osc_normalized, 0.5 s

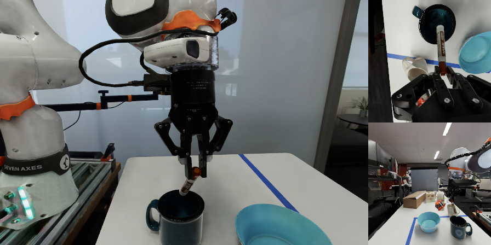R 361 -124 209, 6 -19 -98, 97 26 0, 18. Camera 339 -433 376, 0 97 -26, 100 1 2

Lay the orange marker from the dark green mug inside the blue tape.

[-0.001, 0.000, -0.009, 0.005, 0.009, -0.007, 1.00]
